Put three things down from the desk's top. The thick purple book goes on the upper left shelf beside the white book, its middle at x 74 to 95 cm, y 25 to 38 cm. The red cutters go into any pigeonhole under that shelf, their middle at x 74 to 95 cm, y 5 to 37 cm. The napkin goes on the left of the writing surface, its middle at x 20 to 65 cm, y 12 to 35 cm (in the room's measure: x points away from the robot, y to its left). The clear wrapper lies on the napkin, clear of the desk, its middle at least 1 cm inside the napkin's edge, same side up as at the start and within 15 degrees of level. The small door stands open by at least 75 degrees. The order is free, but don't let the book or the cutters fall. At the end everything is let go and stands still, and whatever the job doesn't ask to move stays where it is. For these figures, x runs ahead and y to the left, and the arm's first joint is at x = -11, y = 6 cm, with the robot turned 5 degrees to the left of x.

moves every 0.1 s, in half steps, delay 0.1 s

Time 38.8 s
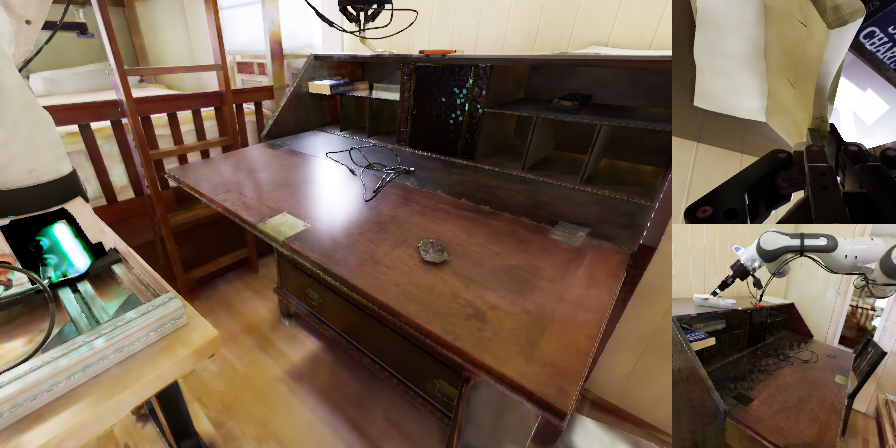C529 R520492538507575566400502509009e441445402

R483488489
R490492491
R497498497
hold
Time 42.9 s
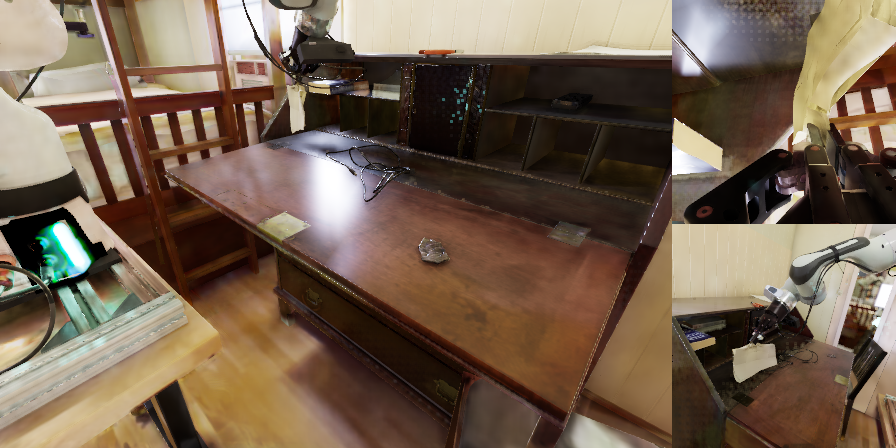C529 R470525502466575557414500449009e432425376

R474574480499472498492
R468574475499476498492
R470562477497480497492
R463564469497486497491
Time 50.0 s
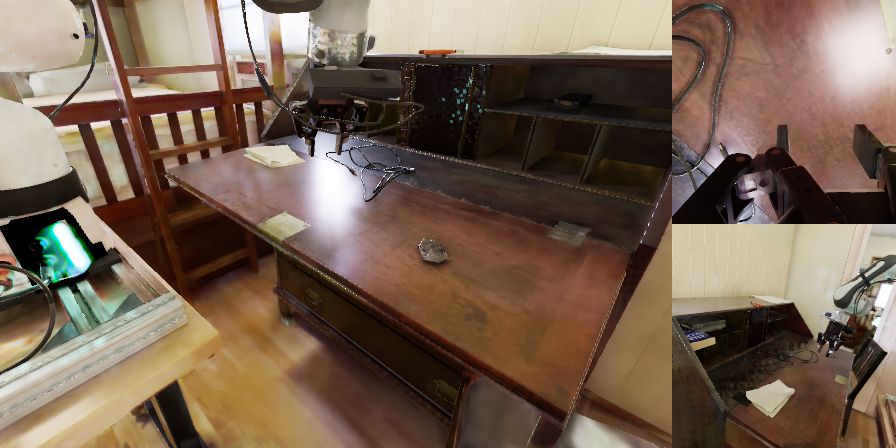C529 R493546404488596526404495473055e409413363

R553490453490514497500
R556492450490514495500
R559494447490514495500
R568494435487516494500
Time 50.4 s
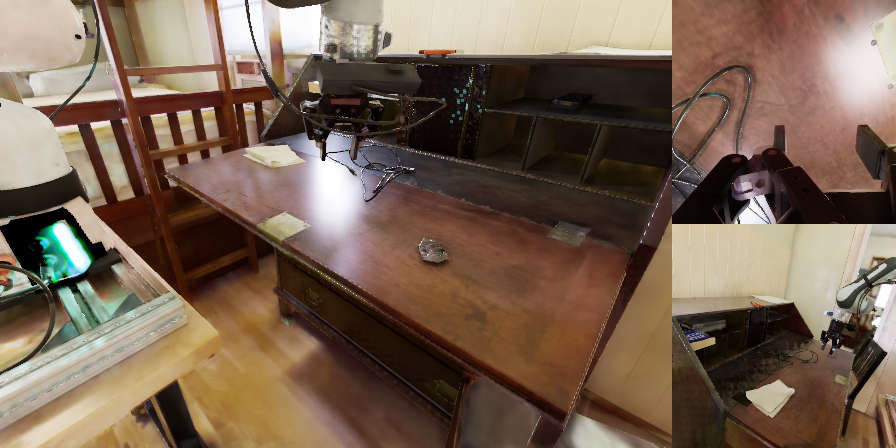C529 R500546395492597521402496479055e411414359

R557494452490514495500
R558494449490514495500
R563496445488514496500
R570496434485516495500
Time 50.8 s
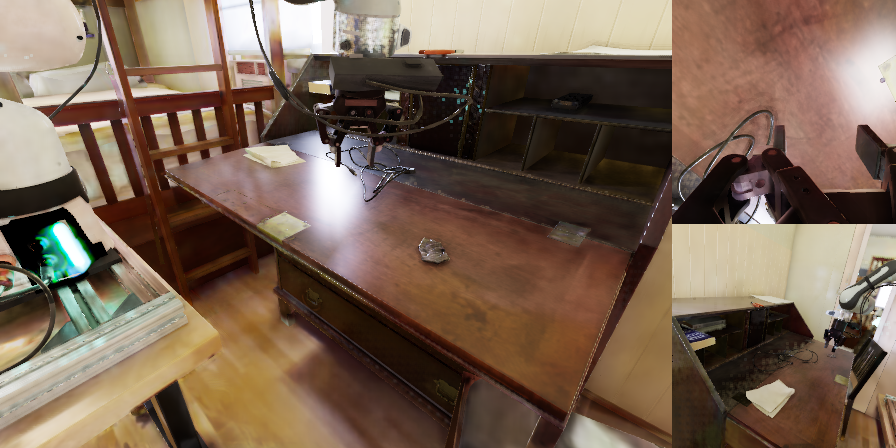C529 R506546386495599515401497486055e413415355

R558496449490514495500
R559498447490516495500
R561498440487516494500
R570498428485518493500
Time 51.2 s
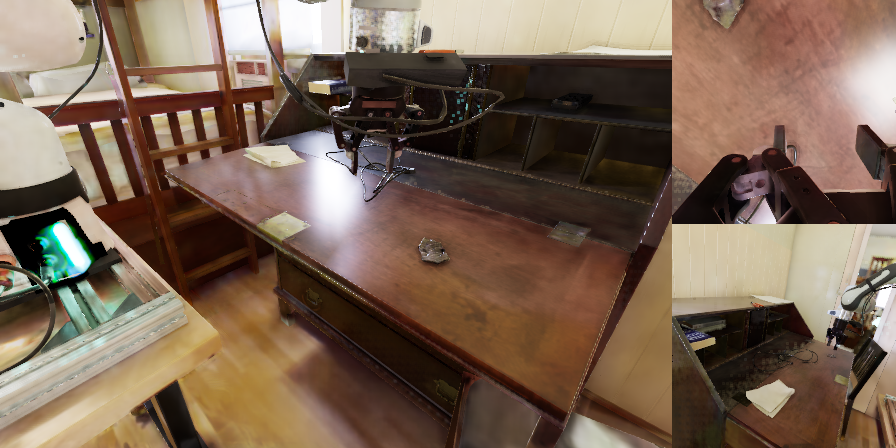C529 R513546376498599510400499492055e416417352

R559498445488514496500
R563504443490514495505
R564512441490512495505
R566518436488514496500
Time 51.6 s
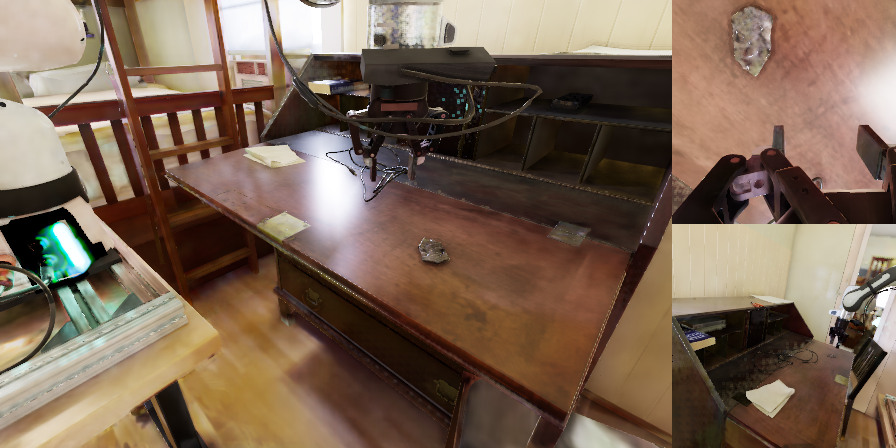C529 R520546367501600504400501498060e420419348

R555516451490510497500
R550524461493508498500
R544528469496506499500
R541530472496504499500
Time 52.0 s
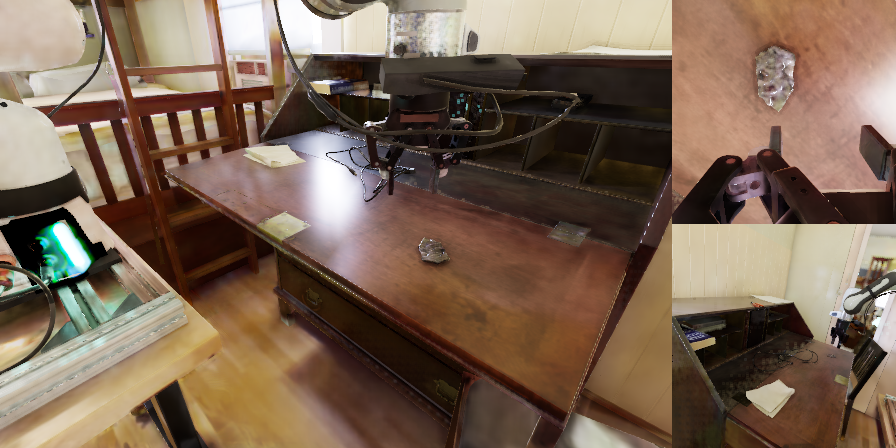C529 R526550361502600502400502501060e424422344

R540528475e536528489
R536524476e534524494
R533520480
R531514480
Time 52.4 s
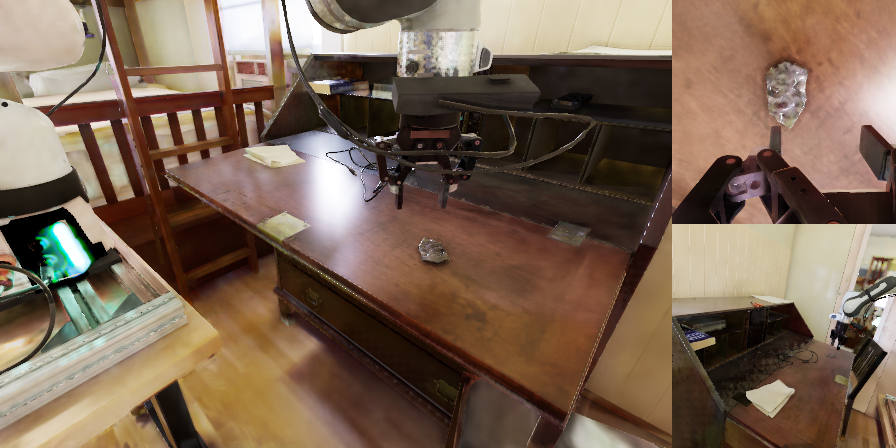C529 R528554358502600502400502503060e427425342

R529512481
R529512481
R529514479
R526510482
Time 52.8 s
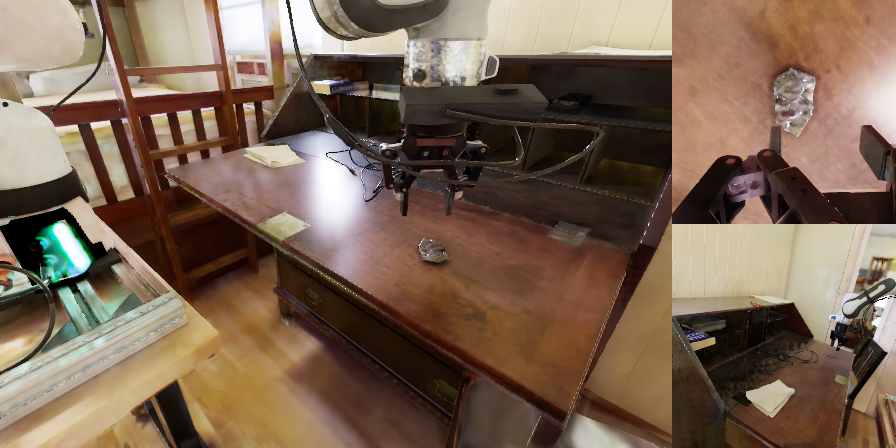C529 R530556357502600502400502502060e429427341

R522506486
R521502488
R520500491
R516500492
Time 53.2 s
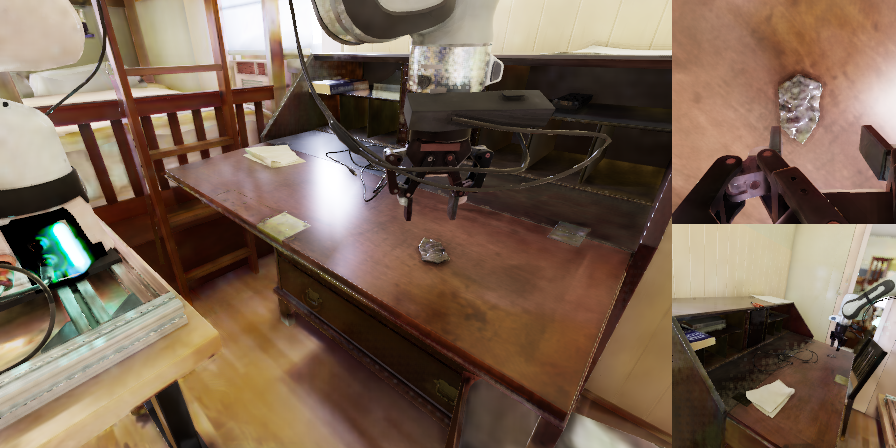C529 R531557355502600501400502502060e430428341

R509500497
R504500499
hold
hold
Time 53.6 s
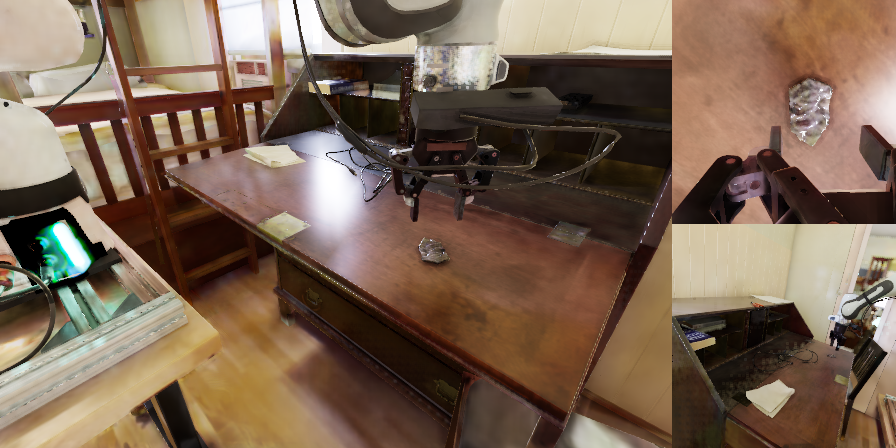C529 R533557355503600500400503503060e431428341

hold
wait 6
R499524498
R502546499500496500500
R504568499500492500500
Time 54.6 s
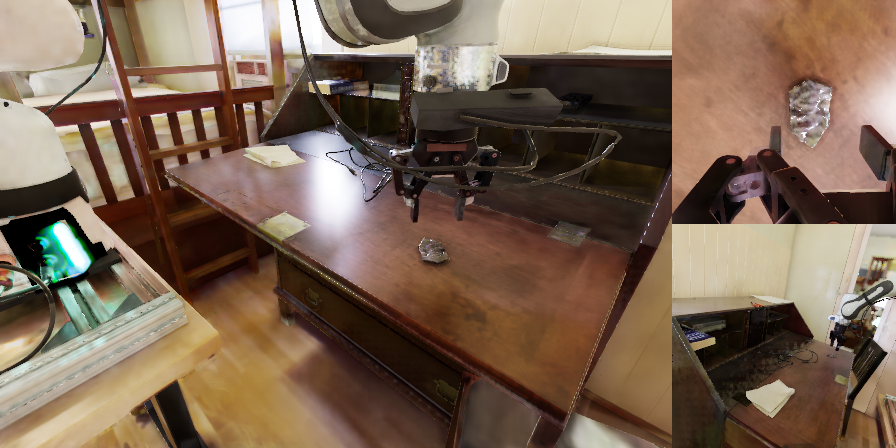C529 R533558354502600499400502502060e432430340

R510580503502490499500
R513568506504492499500
R515552505
R517536505
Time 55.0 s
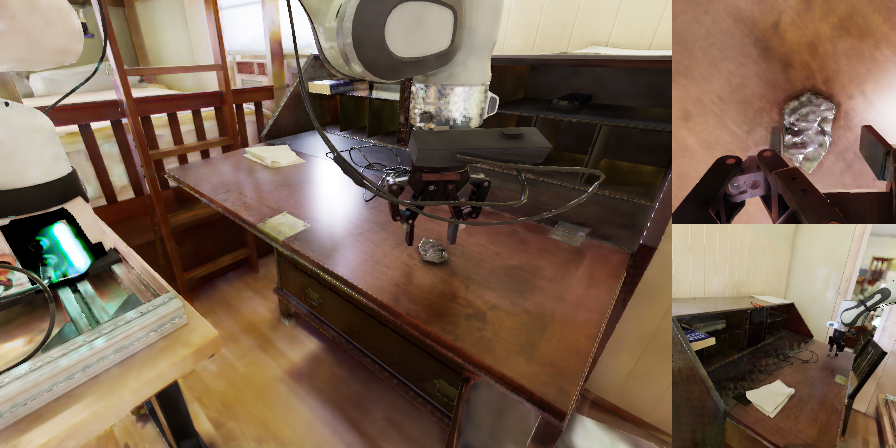C529 R532568354501600500400501498060e436434338

R516526503
R514524503
R514524503
R511518502
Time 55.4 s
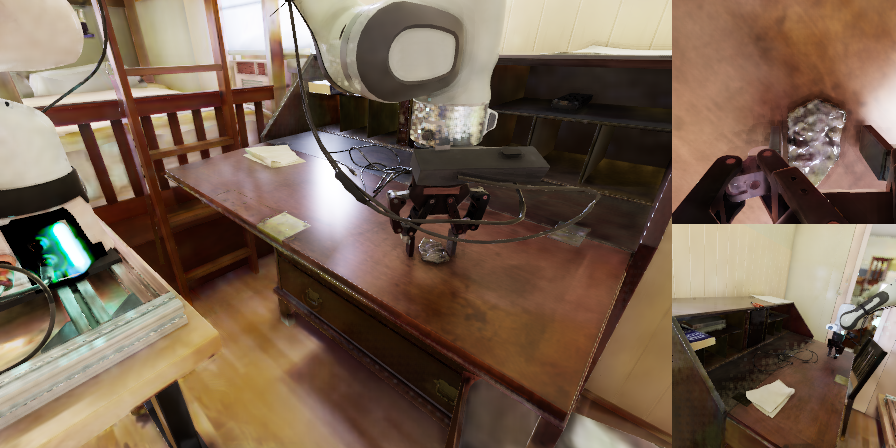C529 R533571354501600500400501498060e438436337

R508516504
R506516504501500497460
R506516504501500497460
R503518503502500499460
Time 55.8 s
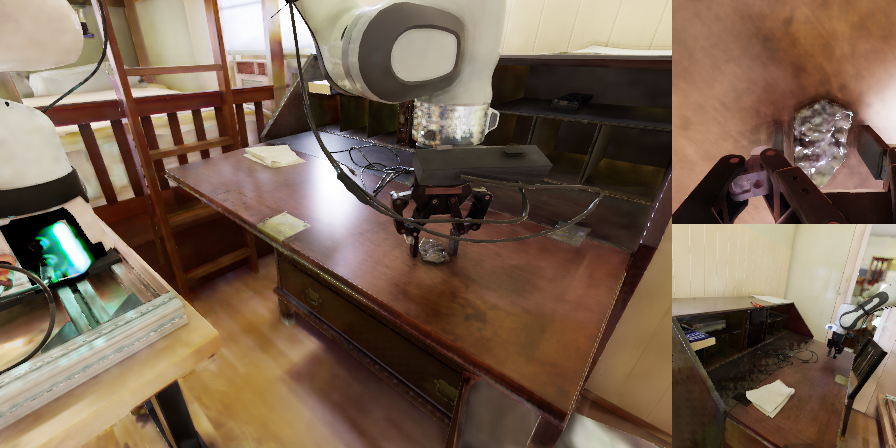C529 R534571354503600499400503498047e439436338

R497520503502500499460
R493518505503500501460
R493518505503500501461
R493518505503500501462
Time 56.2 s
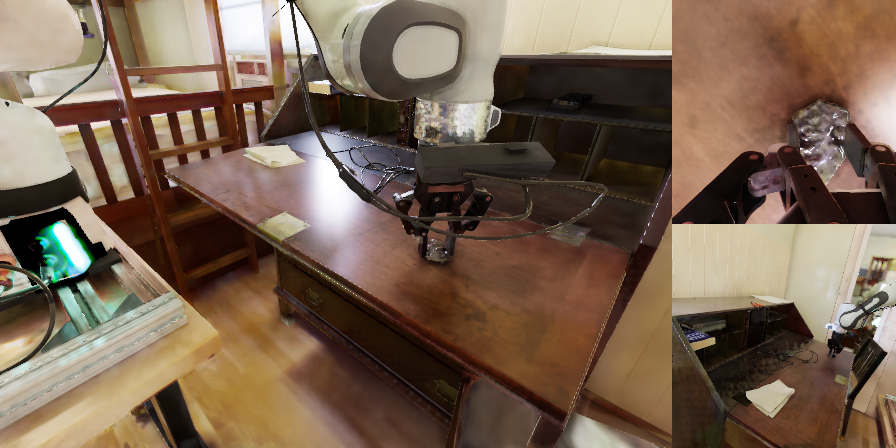C529 R535571354503600499400503498038e438436338

R493518505503500501462
R493518505
R493518505
R493518505
R493518505
R493500505
R493480505
R493458505
R493436505
R492414503
R489398500
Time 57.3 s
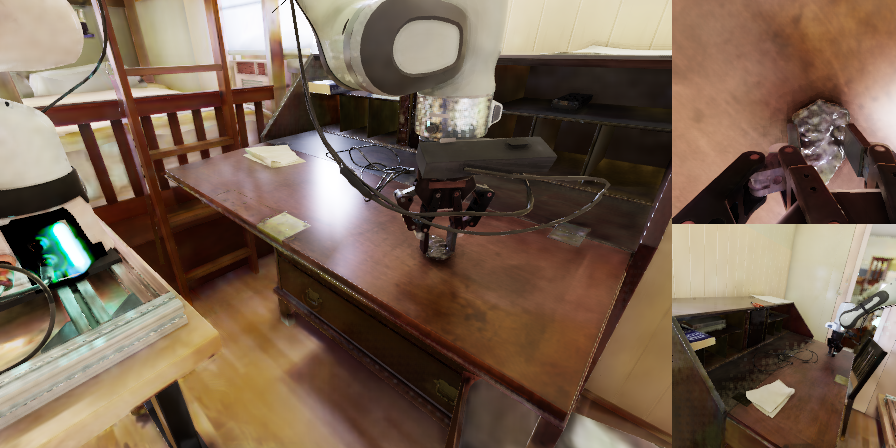C529 R535567355504600500400504499037e437435338

R486416497
R482440498
R480464499e477472519
R479478501
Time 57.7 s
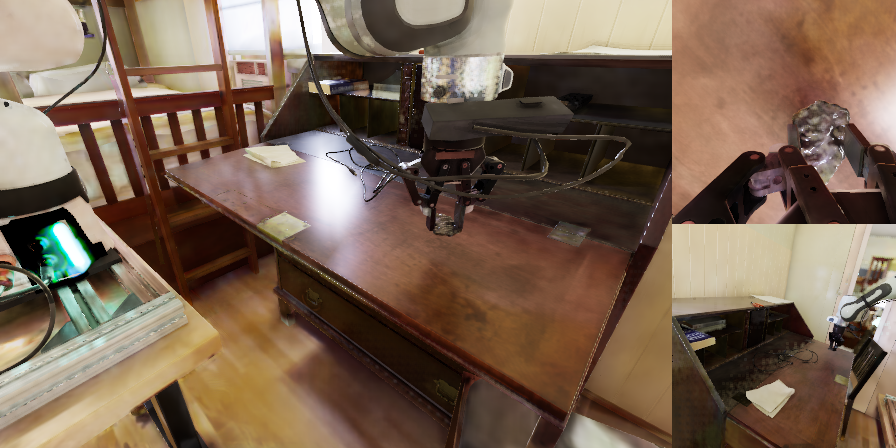C529 R536559354505600499400504499037e434431339

R479484501
R479484501
R482484498
R486486497
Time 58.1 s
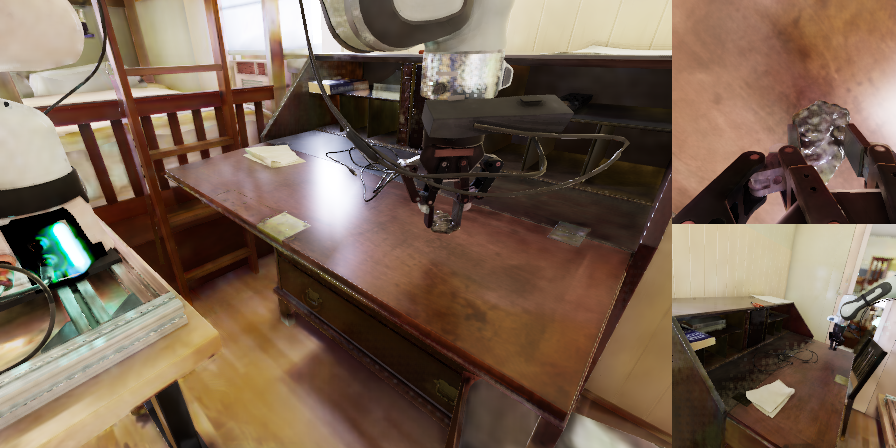C529 R535558355503600501400503498037e433430340

R490490497
R495496498
hold
R501504502
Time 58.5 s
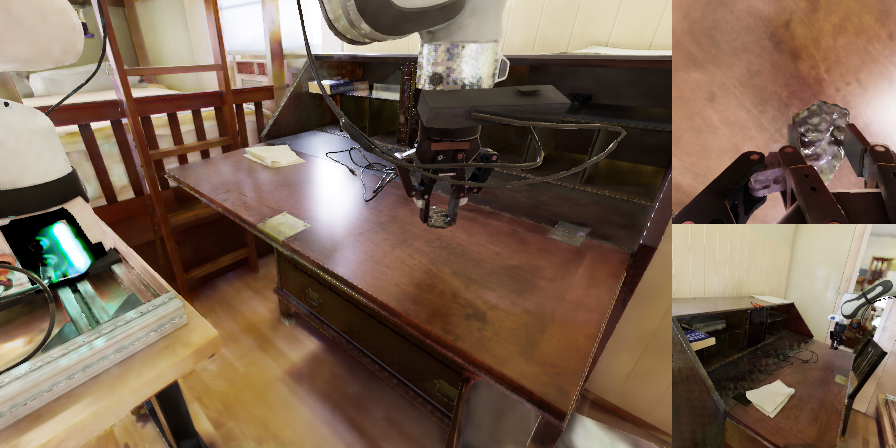C529 R533556355502600500400502497037e432428341

R503504501
R505504502
R505502502
R505502502
R505502502
R505502502
R505502502
R498460511
R489418523
R474414546499502498490
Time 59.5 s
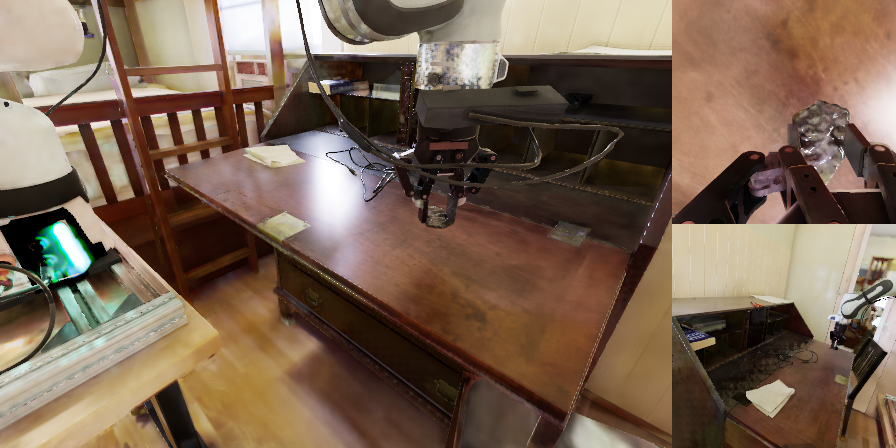C529 R533554356503600502400503498037e430427343

R457422558496504499490
R444448563494504502490
R433476569495506504490
R430490570495508504490
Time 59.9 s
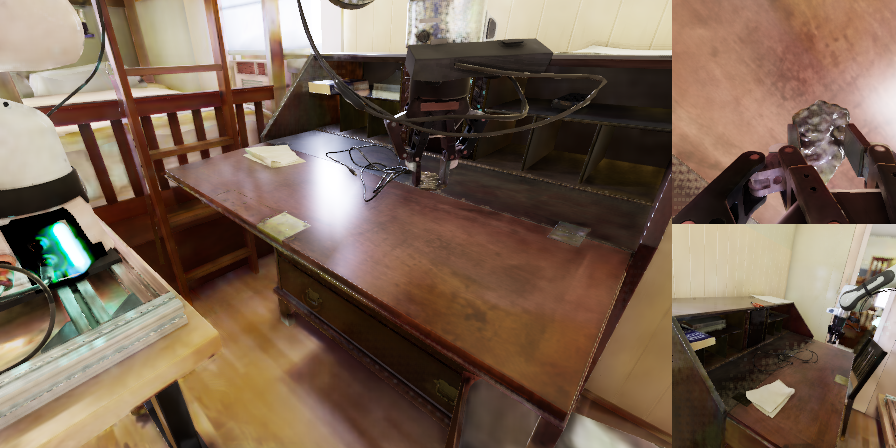C529 R530545367503600502400503498037e425422348

R431496574496510501490
R448496555496510499490
R452496556495510498490
R454496561494510496490
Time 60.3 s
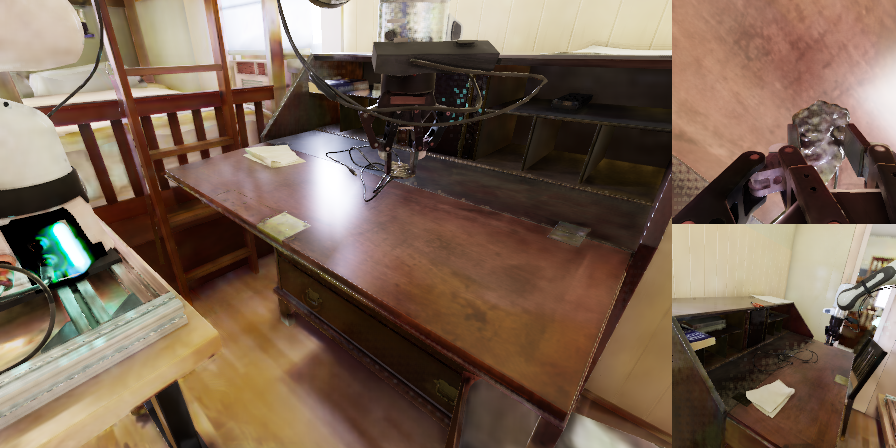C529 R521545377500600502400500500037e421419354

R452496573496510495490
R460496559496510495490
R458494560496510495490
R458494562496510495490
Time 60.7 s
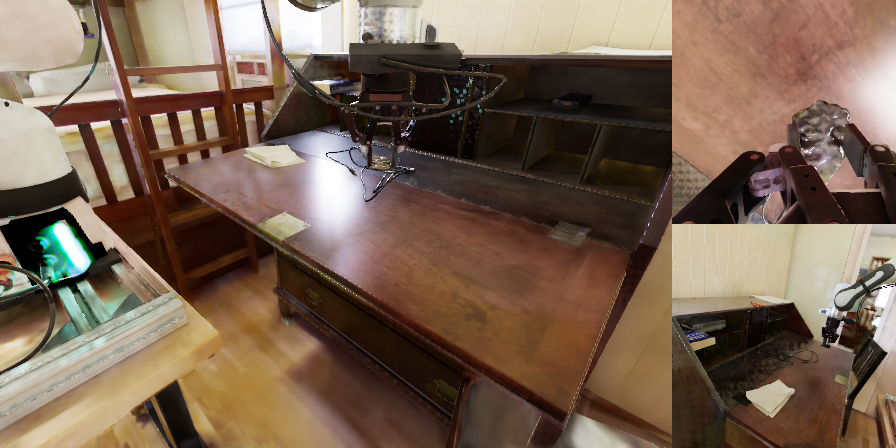C529 R515545387500600502400500502037e419417358

R454496572496510495490
R463496558496508495490
R460496561495508493490
R459496564495510493490
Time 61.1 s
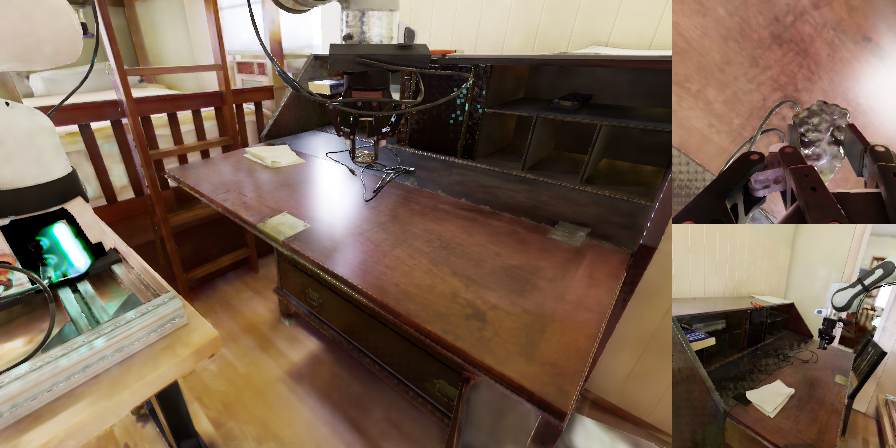C529 R509546397499600501400499504037e416415362

R456498573498510494490
R463496558498510494490
R464496560498510494490e469490539
R463496562495510493490
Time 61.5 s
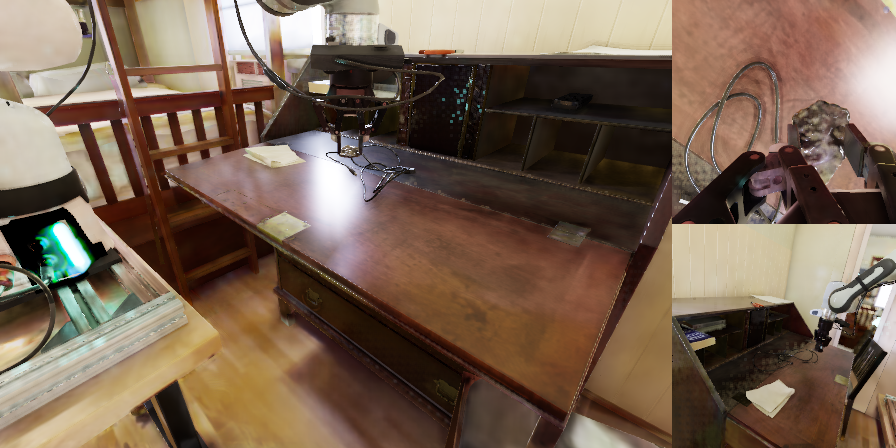C529 R503546408499600502400499506037e414414366

R458496572495510493490
R466496559495508493490
R466496559498510494490
R465498562498510494490
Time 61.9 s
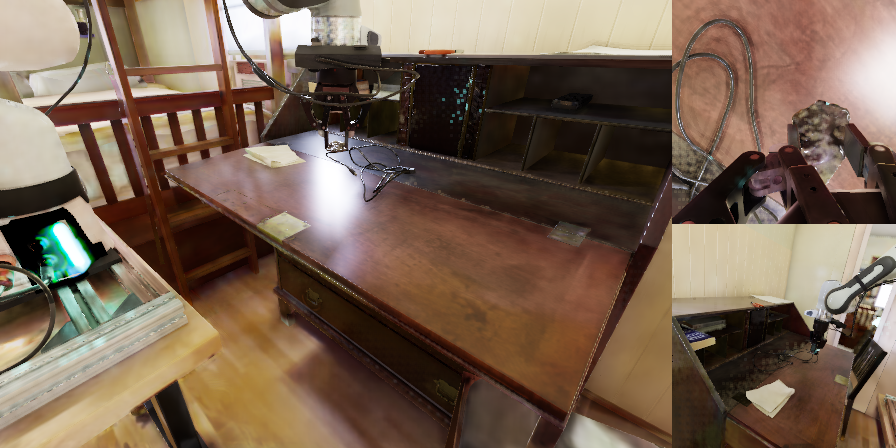C529 R497546418499600500400499508037e412414370

R460498572498510494490
R467498561498508494490
R465498563498508494490
R464500566498510494490
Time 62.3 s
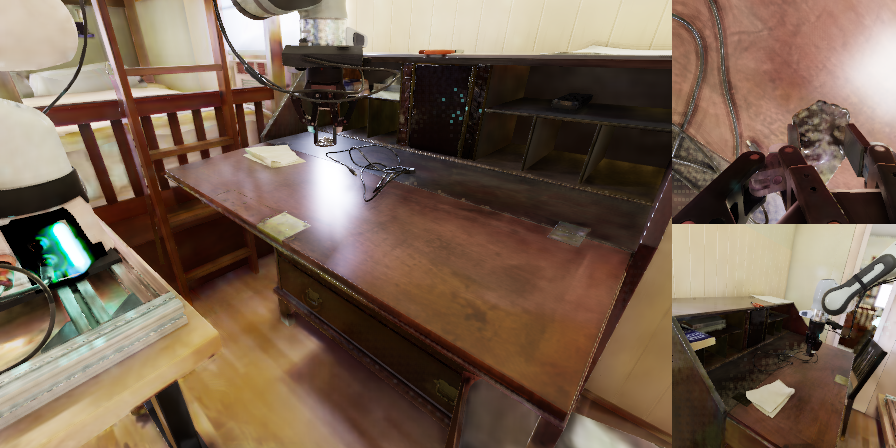C529 R491546428498600501401498511037e411414373

R459500574498510494490
R469500560498508494490
R468502565498506494490
R469504567498506494490
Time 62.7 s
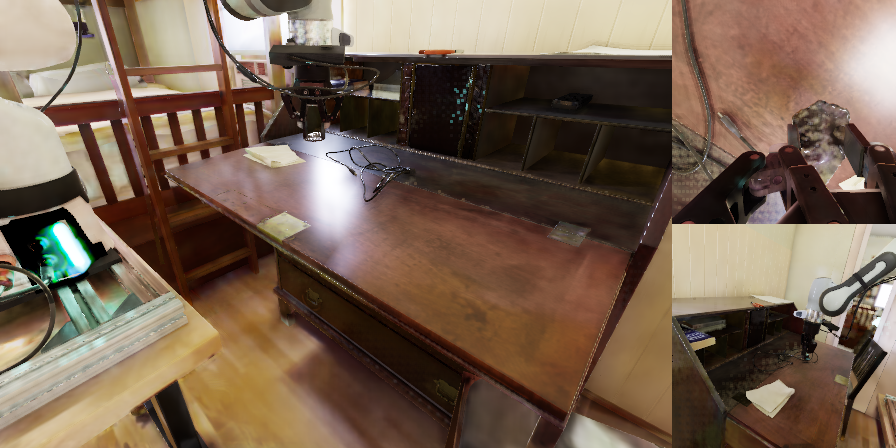C529 R484546438498600500401498514037e410414375

R464504577498508494490
R471504568501506496490
R471504574501506496490
R473502580501506497490
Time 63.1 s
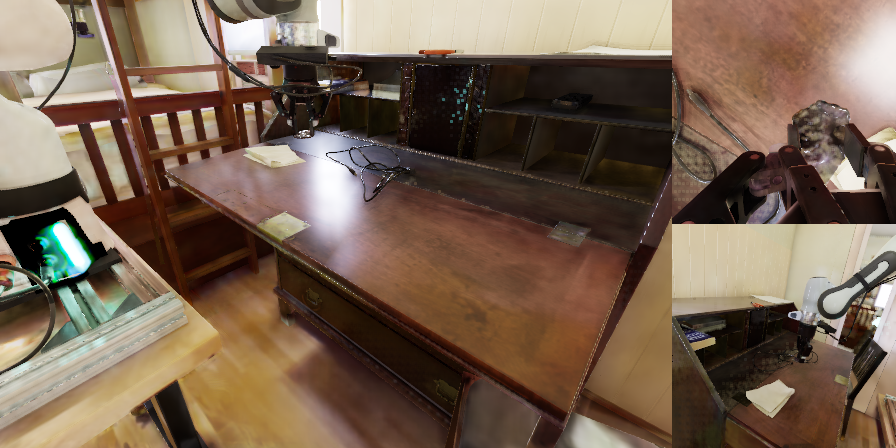C529 R478547447499600499401500516037e411414377

R469502592501508497490
R476502576502506499490e532514512
R475502577502508499490e535516515
R475504577500508500490
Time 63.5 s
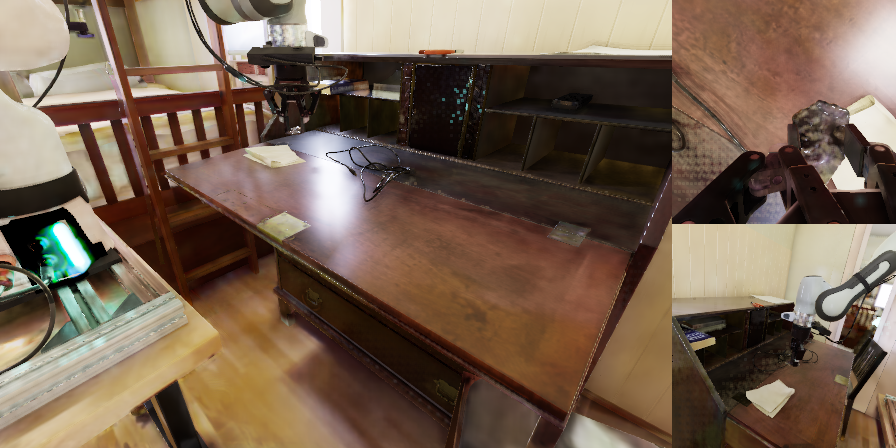C529 R472547458500600500402500518037e413415378

R469504585499508498490
R476504570497506499490
R474508571498506501490
R475510573498508501490
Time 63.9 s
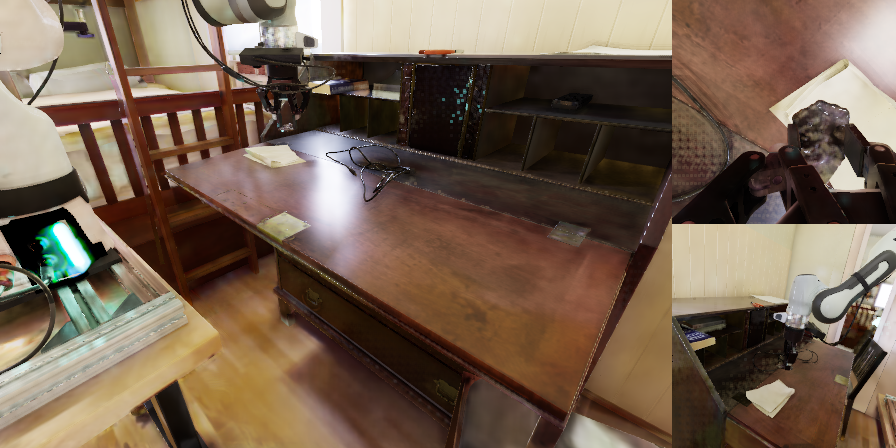C529 R466547468500600501402500520037e416417381

R470514581498508501490
R468536577498508501490
R470554570497506499490
R474568558496506499490
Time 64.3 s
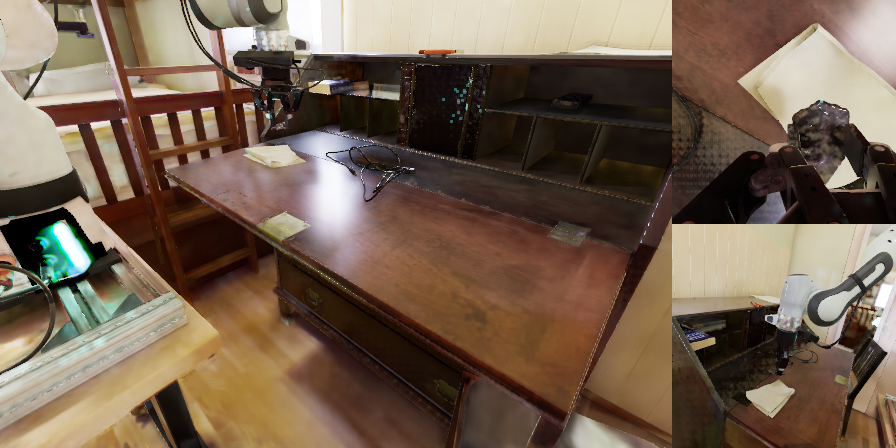C529 R459550478500600501402500522037e421421385

R487556545
R495554538
R503548531
R506546528
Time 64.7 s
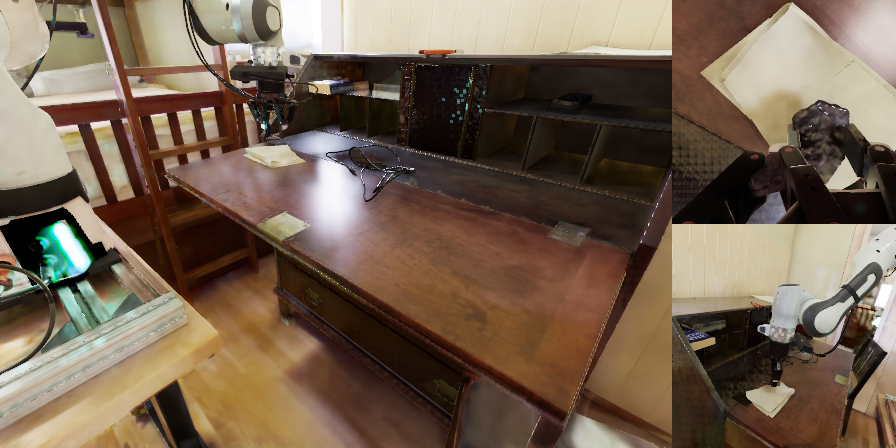C529 R456558482499600499403499522037e427425389

R505542526
R505534526503504497490
R506530523505504496490
R510526522505502496490
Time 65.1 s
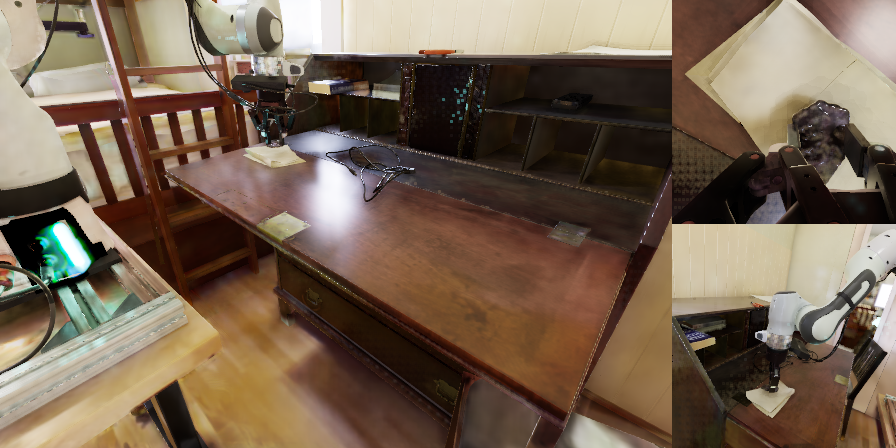C529 R455563483498600498403498523037e430428392

R511524519504502494490
R511524517502502495490e511516517
R509526518502504495490
R509520518502504495490
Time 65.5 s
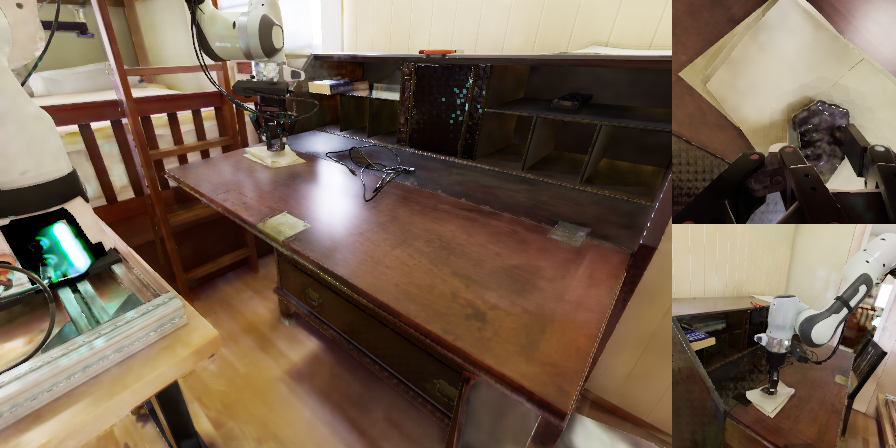C529 R455566484498600498403499523037e431430393

R507514519503502497490
R509510518503502497490
R510506516505502496518
R510506516504502494518
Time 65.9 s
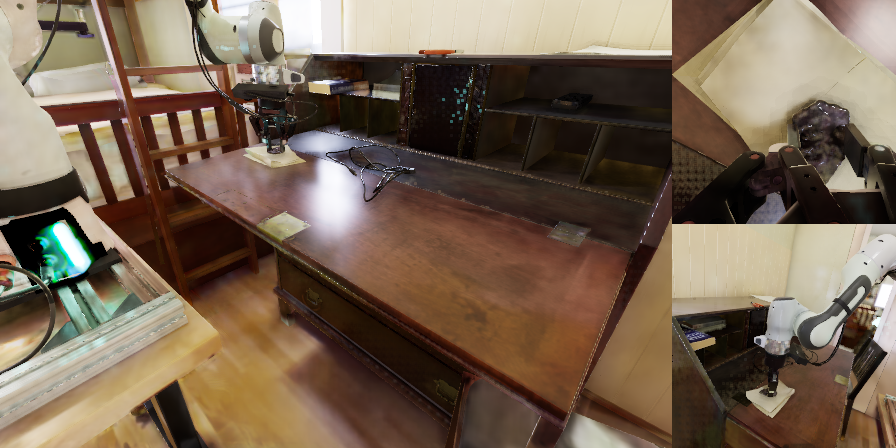C529 R455567484498600498403498523037e431430394

R509506514502502495518
R506506511503502497511
R503506509
R502504506
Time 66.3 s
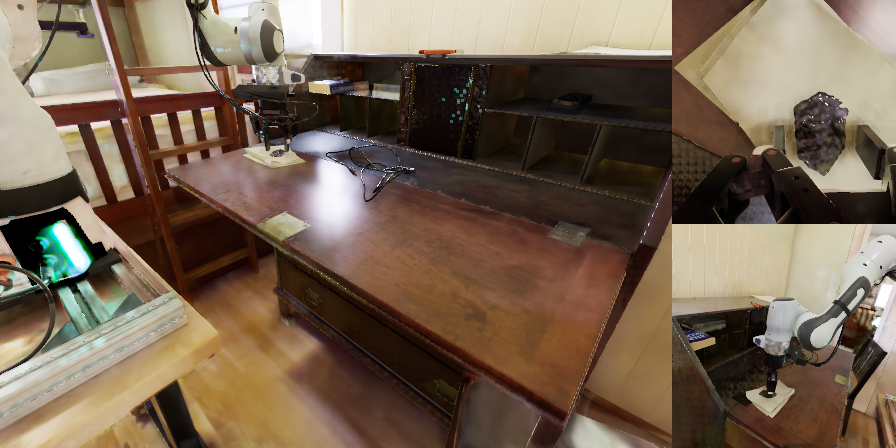C529 R456568485500600500403500524055e432431394

hold
hold
hold
hold
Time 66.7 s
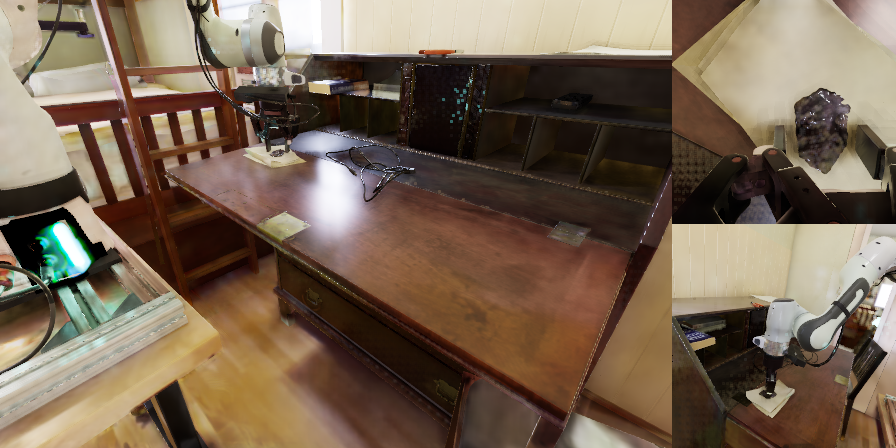C529 R456568486500600500403500524055e432431394

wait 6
R502452499
R504406499
R525376493504510494500
R546360479505516492500
R574368465508526487500
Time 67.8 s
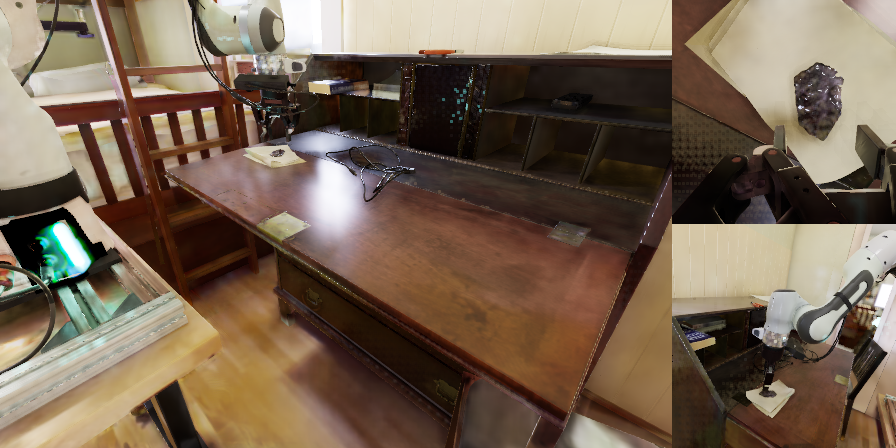C529 R460555490502600505404501529055e428427391

R588382456511532483500
R595396451515536482506
R594404455519540481506
R595408457521542482506
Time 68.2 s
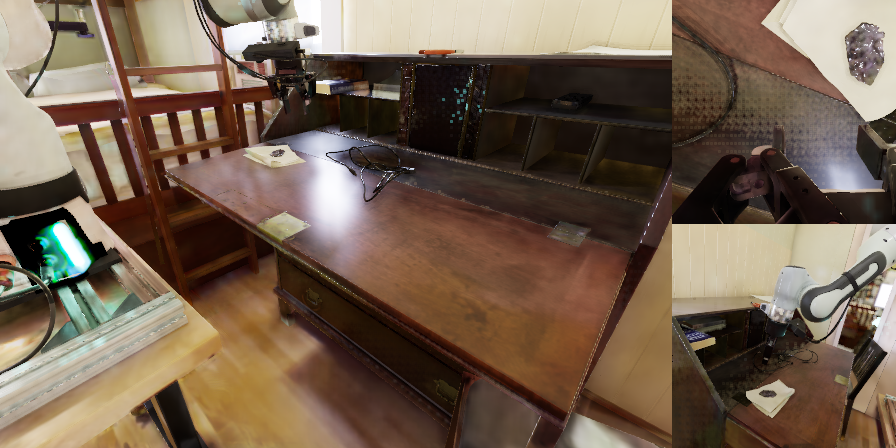C529 R477538487514598512411507545061e419420385

R594410460521544482500
R597408461521546482500
R599408462522546479500
R600406466522546479500
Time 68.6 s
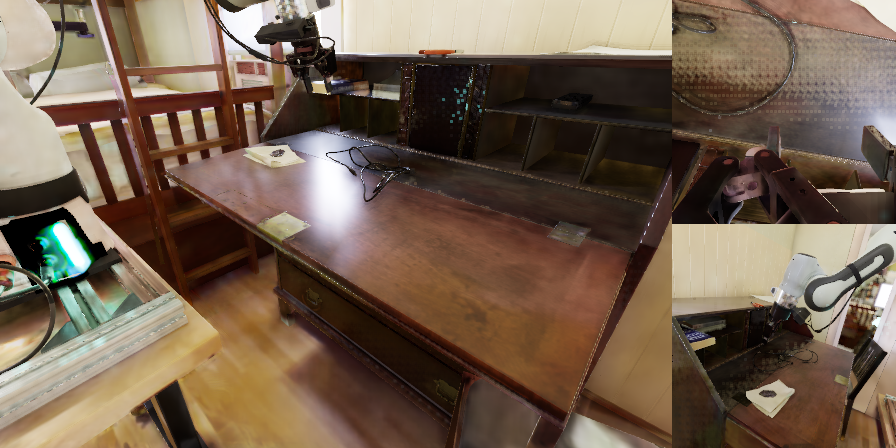C529 R493525483527594520424509564063e414416382

R604406469522544479500
R609406472522544479506
R611406473522544479506
R614408474522544479507
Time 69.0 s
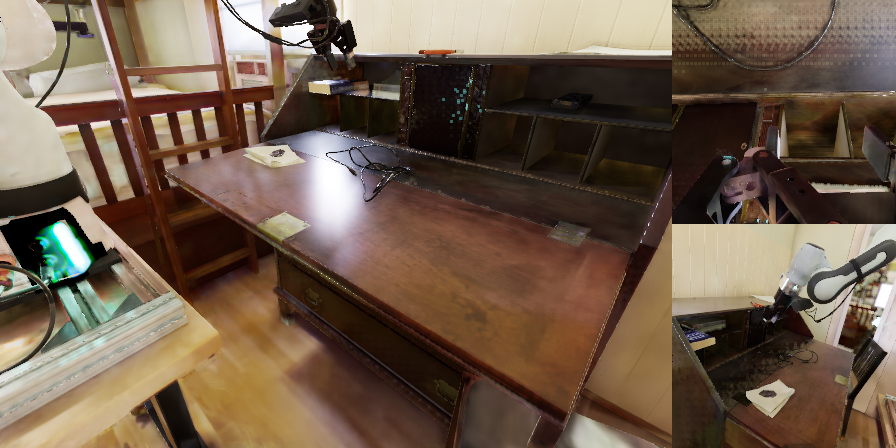C529 R509510480542588523441507581069e411415381

R613408476522544479500
R605422484519536482500
R597438491517530488500
R587454499514524491500
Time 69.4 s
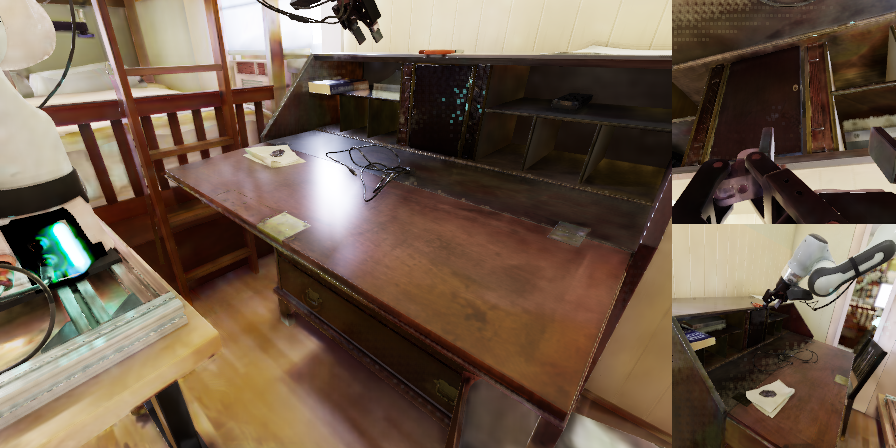C529 R525496476556580522459504591071e412415380

R590476508509518495500
R596492512506514498500
R599502515504510501500
R577510513501508502500
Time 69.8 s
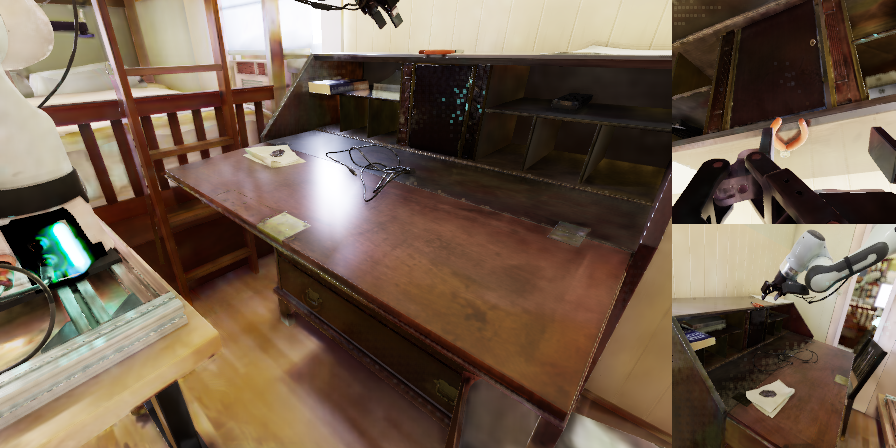C529 R537491477562576522466500594071e417418381

R570514511499504504500e559536521
R561516510498504505500
R555512510495502504500
R548512510495500504500
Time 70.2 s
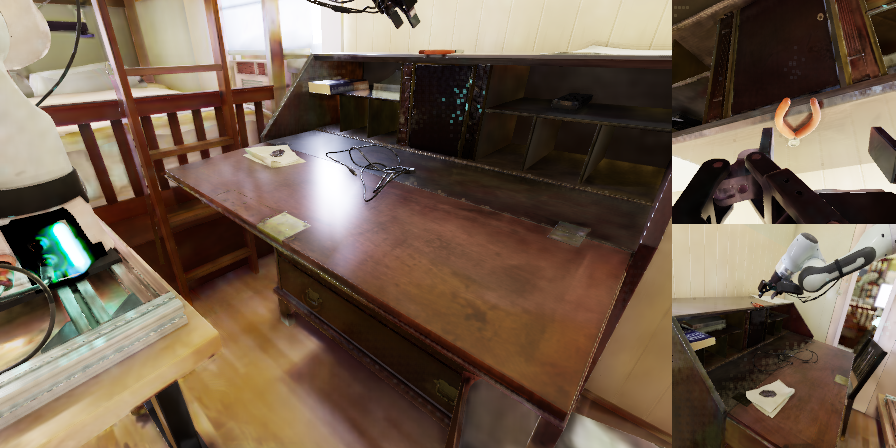C529 R546491478562575522468498595071e424422383

R541514509495500504500
R537514504493500505500
R532514501493498505500
R530512500493498505500
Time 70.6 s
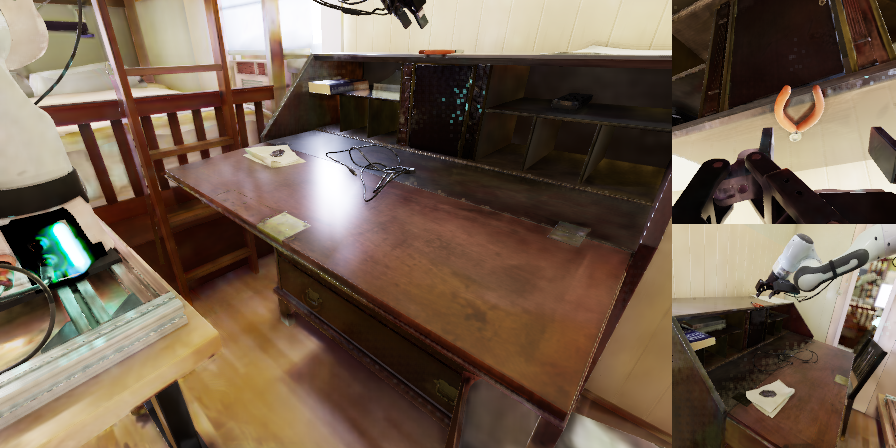C529 R551492480562575522469498595071e428425384

R530512500493498505500
R527514499493498505500
R521514499493498505500
R516514496493498505500
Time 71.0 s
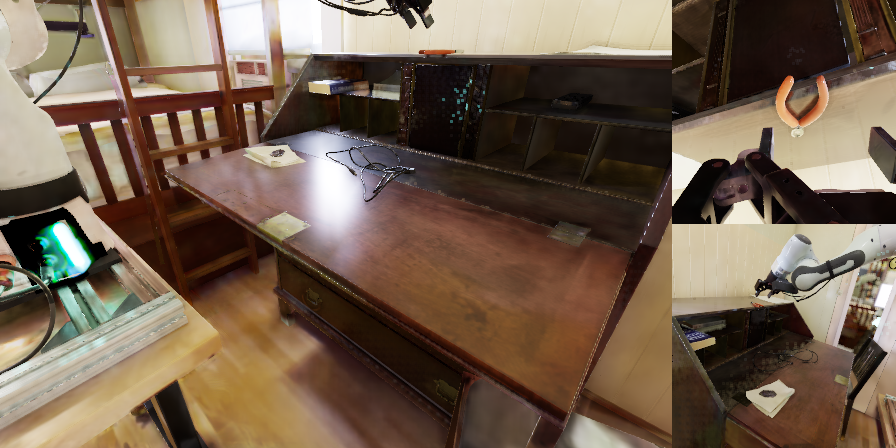C529 R554492481562575522469498595071e430426385

R511514496493498505500
R509512495493500505500
R506512494493500505500
R506512494493500505500
